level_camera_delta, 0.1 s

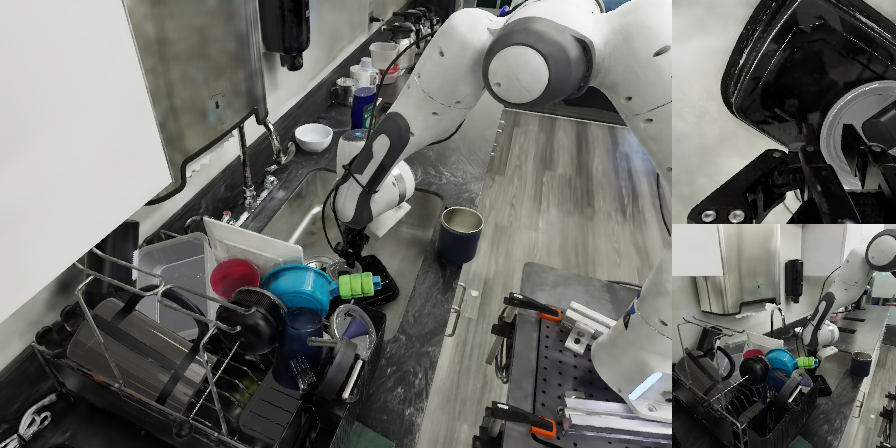R 45 774 801, 0 100 -1, -60 0 -80, 24. Camera 705, 0 63 77, 100 0 0

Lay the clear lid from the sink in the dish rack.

R499502501500500500501
